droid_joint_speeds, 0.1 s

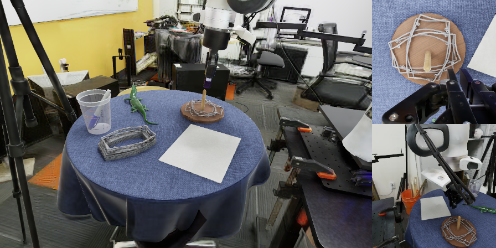R joints -17 7 1 -144 3 154 -26, 469 -120 130, 6 2 -100, -13 99 1, 14. Camera 413 556 378, 15 -84 -52, -98 -21 6

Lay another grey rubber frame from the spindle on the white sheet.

[-0.01, 0.00, 0.00, 0.00, -0.01, 0.01, 0.01, 0.85]
